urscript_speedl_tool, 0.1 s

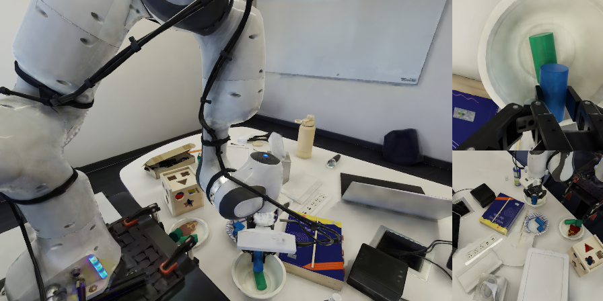R 82 582 451, 0 100 0, -99 0 11, 29. Camera 650, -1 44 90, 100 2 0

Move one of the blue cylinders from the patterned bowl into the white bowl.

speedl(in_tool([0.036, 0.016, 0.002, -0.01, 0.00, -0.16]), a=5)
rq_move(253)
